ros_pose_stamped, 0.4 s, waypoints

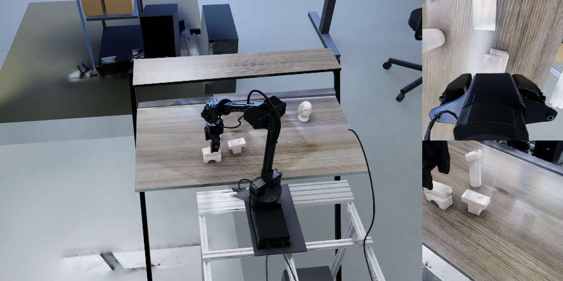R 222 135 79, 0 0 -100, -98 -18 0, 55. Camera -757 253 1090, 70 -8 -71, -12 -99 0
pose: {position: {x: 0.2217, y: 0.1355, z: 0.0785}, orientation: {x: 0.769, y: -0.640, z: 0.000, w: 0.000}}
gripper: {position: 0.0547}

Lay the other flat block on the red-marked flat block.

pose: {position: {x: 0.2209, y: 0.1370, z: 0.0475}, orientation: {x: 0.763, y: -0.646, z: 0.001, w: -0.001}}
gripper: {position: 0.0560}
